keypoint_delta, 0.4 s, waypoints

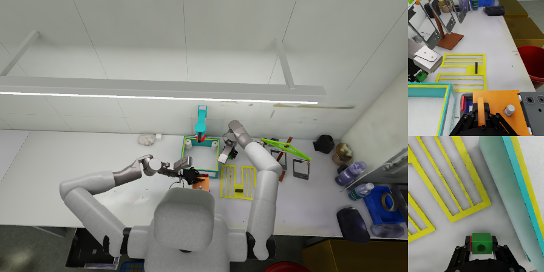R 172 1193 677, 0 100 0, -86 1 51, 35. L -1 1056 465, 87 50 -3, -4 0 -100, 10. Camera 1235, 1 82 57, 100 -1 0

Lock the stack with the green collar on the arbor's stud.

R499499501468500519529499483 L500500500500500510500500490
